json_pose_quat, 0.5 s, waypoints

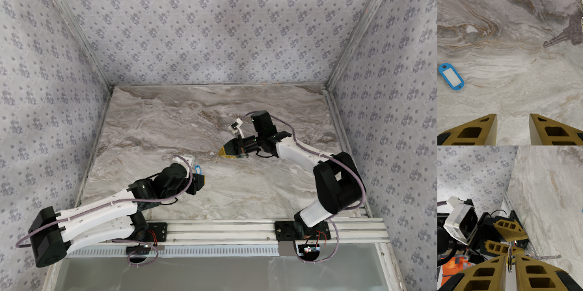R 238 -8 178, -17 94 -29, 26 -24 -93, 5. L 171 78 121, 52 -57 -63, -37 -82 44, 23. Camera -177 0 947, 51 0 -86, -1 -100 -1
{"right": {"position": [0.238, -0.008, 0.178], "rotation": [0.595, -0.788, -0.157, -0.011], "gripper": 0.005}, "left": {"position": [0.171, 0.078, 0.121], "rotation": [0.281, 0.897, -0.106, 0.323], "gripper": 0.023}}

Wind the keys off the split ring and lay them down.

{"right": {"position": [0.242, -0.014, 0.188], "rotation": [0.628, -0.776, -0.020, 0.056], "gripper": 0.000}, "left": {"position": [0.179, 0.054, 0.159], "rotation": [0.220, 0.832, -0.171, 0.480]}}
